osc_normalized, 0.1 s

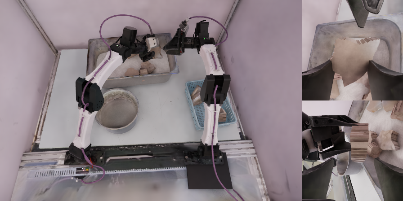R 519 -123 254, 20 96 -20, 44 -27 -86, 83. L 533 -46 224, 39 -82 -43, -90 -23 -38, 59. Camera -158 -29 966, 46 -1 -89, -1 -100 1

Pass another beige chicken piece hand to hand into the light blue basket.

[0.001, 0.000, -0.002, 0.000, 0.000, 0.000, -1.00, 0.000, -0.002, 0.003, 0.000, 0.000, 0.000, -0.16]
